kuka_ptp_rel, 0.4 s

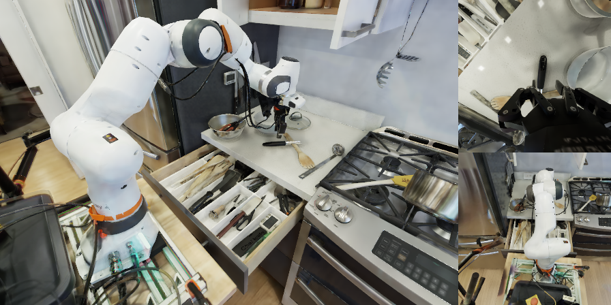R joints 12 46 -12 -83 17 132 32, 732 55 75, 5 7 -100, 62 78 8, 51. Camera -37 -506 632, 52 62 -58, 76 -65 -2

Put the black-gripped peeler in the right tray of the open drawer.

PTP_REL {A1 0.05, A2 4.10, A3 0.08, A4 1.01, A5 1.23, A6 3.20, A7 2.32}
GRIP(51.9)
